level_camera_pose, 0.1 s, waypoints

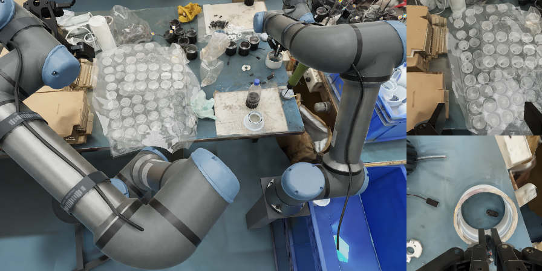R 359 878 919, 1 100 0, 96 -1 -29, 8. L -389 531 534, -4 87 49, 100 0 10, 88. Camera 961, -1 89 46, 100 1 0
R590720480501600500596499471008 L403633383496587549600500510088

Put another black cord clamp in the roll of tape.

hold
